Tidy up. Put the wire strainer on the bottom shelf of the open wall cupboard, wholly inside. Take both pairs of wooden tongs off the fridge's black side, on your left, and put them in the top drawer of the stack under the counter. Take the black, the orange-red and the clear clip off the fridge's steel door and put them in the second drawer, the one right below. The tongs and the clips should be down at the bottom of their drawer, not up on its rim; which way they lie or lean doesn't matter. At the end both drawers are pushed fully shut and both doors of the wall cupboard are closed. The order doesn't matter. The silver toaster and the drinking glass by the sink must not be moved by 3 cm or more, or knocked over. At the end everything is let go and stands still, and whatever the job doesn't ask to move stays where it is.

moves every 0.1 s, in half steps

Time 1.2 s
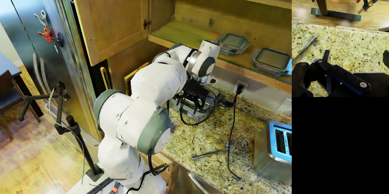C544 R546676405479596480416493554085e488592325

R511520497502506492460
R522540495504514482460
R538572488507524471460
R548592479507532461462
R555606470509536453471
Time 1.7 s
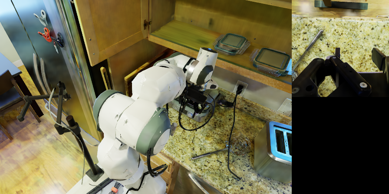C544 R553686405489598484422502563049e487592325

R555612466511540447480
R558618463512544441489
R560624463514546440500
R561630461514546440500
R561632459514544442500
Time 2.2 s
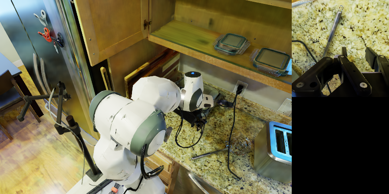C544 R566710400522597489447521582034e486592325

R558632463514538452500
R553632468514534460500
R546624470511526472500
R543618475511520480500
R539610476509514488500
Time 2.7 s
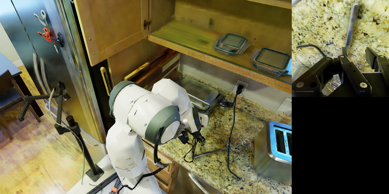C544 R576733391544589488468528591034e497593335

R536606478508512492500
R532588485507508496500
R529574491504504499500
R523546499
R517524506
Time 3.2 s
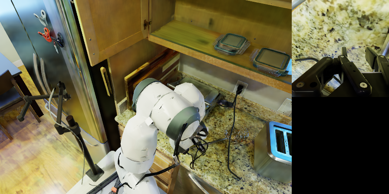C544 R579747387545588487473528592034e511597341

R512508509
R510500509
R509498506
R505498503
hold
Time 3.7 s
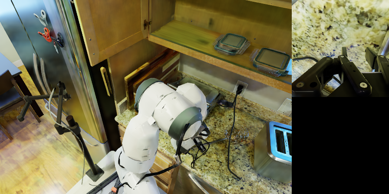C544 R581748388546588488473526592034e513598341

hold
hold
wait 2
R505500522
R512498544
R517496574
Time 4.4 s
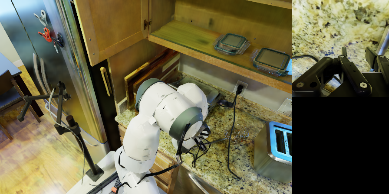C544 R582747391546588490473525593034e514599342

R518498595
R522506590
R523516575494500501500
R524530545491500502500
R522540520491500502500
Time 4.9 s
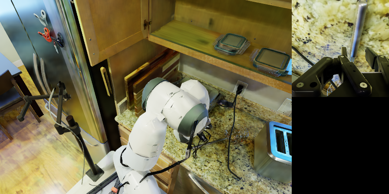C544 R587748405546588492473522594034e519602347

R519544505491500502500
R521544497492500500500
R522538495492500498500
R521534497494500499500
R515522499
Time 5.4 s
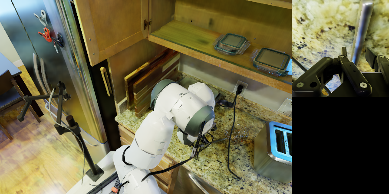C544 R590756404545589490472524593034e526607351

R508512502
R503504503
hold
hold
hold
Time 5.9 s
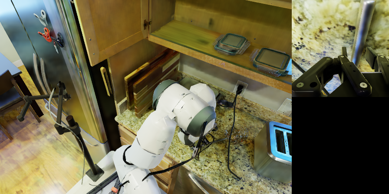C544 R591757405544589490472524593034e527608351

hold
hold
hold
hold
hold
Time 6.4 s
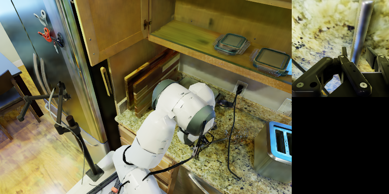C544 R591757405545588489472525593034e527608352

R500498498499500498492
R500498498500500500492
R498498500500500500494
hold
hold
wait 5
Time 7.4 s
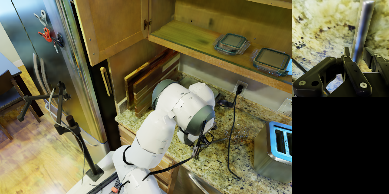C544 R591757405546588489473526593025e527608352

R498498500500500500474
R498498500500500500474
R498498500500500500477
R498498500500500500483
R498498500500500500483
R498500500500500500483
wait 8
R493496502500488500490
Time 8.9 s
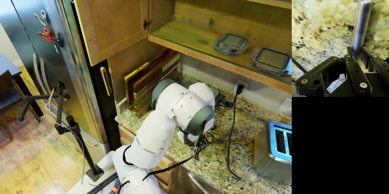C544 R591757405546588489472526593017e527608352

R486492505500476500490
R478490507500458500490
R471488509502444500490
R467488509501436502490
R466486506501432502490
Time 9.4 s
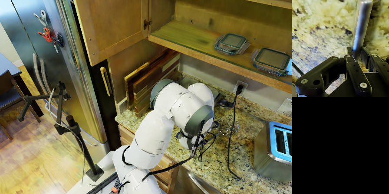C544 R586757407548588502447527581017e525606351

R468476505501436502490
R474466504500442502490
R487444503498458500490
R498424500497470497490
R509398498494480492490
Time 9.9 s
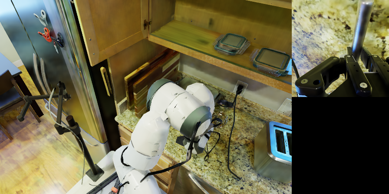C544 R582750408547587514428529563017e520603347

R514380495492488492490
R514366495490492491490
R514358491490494489490
R513354487489492487490
R512354482487492487490
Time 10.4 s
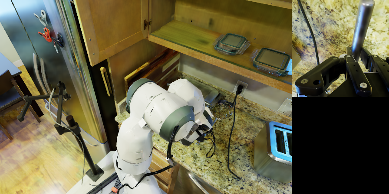C544 R586728408551586511427535559017e504595337

R506352485485488486490
R500350492484486488490
R488348497486478488490
R481346502486472490490
R464348506487462493490
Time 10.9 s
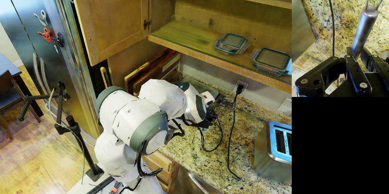C544 R585702408556583509425545549017e486592325

R450350513487452495490
R431354521486440499490
R415356527487432501490
R402358532487424503490
R397358533488420505490
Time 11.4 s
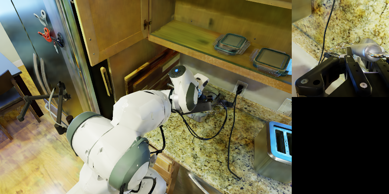C544 R571677413550584522413548515017e475595305

R397354535488416505490
R398350537488416505490
R406350547491420504490
R411346561497426503490
R429356573503442503490
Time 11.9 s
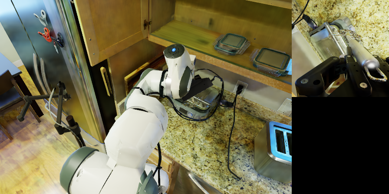C544 R550653420533587537415544472017e479600287

R445366585510456502490
R466374609518476502490
R480380627526492502490
R504392647528504503490
R520402665531512501490
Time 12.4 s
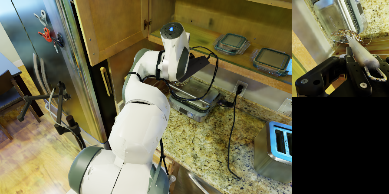C544 R542632435527581551418547469017e484599291

R539422670524512502490
R552438669518510502490
R565454659510506500490
R572464653506504499490
R580472647502502499490
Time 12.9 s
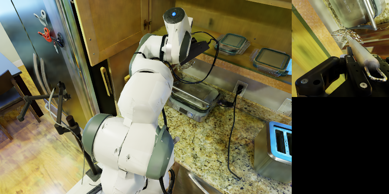C544 R548625457529578556415548477017e488593310

R583476641500498498490
R584478637499494498490
R583480635497492495490
R587472636500492492490
R595456644505492489490
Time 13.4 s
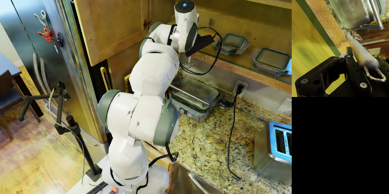C544 R555630471524584549413541472017e493592330

R601446652510492486490
R611438664514492483490
R614434669520494478490
R609446662520496478486
R573494623507496487495
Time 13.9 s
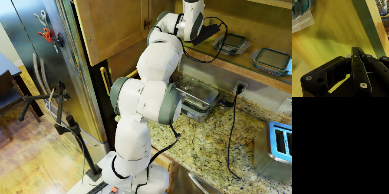C544 R566625489527582551415545472000e497596348

R550516600504494491500
R500500500500500500500
R500500500
R498494491
hold
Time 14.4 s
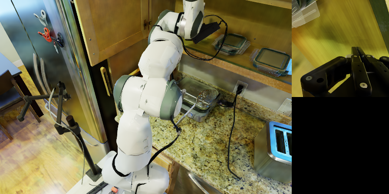C544 R567624493527581552415546473000e499598353

R501510502
R503514505
R503514505
R505512505
R505508505
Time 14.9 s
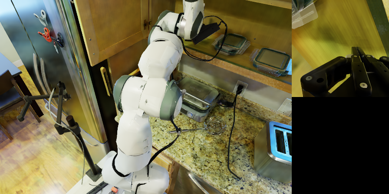C544 R567626493527581551415545472000e498598353

R504504507
R504502507
R504500507
R505498505
R505496505
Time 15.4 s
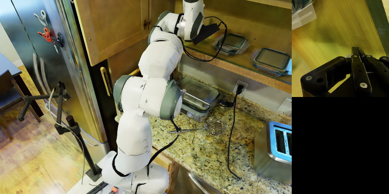C544 R567627493527582551415545472000e499598353

R505494505
R503494505
R503496505
R501498504
hold
hold
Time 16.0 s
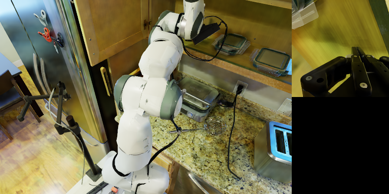C544 R567626494527581551415545473000e499598353

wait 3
R488494483
R477488466
R462478437500498498500
R448472409499496498500
R446466382497488495534
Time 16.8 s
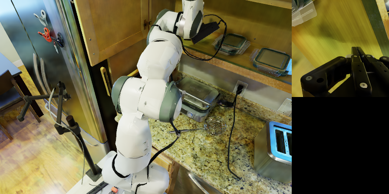C544 R564622490526581553416546472001e497596348

R446466366496480491534
R456474358493470488531
R465486356489462485522
R474514368488462483513
R481536380486464482505
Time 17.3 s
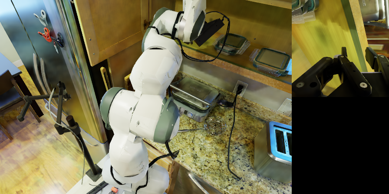C544 R559615470523580555426551457034e493592330

R485576400484470480500
R490602413483476475500
R495626425482480471500
R498642432481484467500
R497652434482484465500
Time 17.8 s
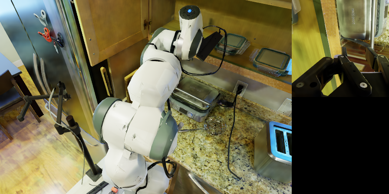C544 R559633459528583549439555442034e490592319

R496656431482484463500
R495660427480482462500
R495660425480482464500
R496660423477480466500
R496658423476480470500
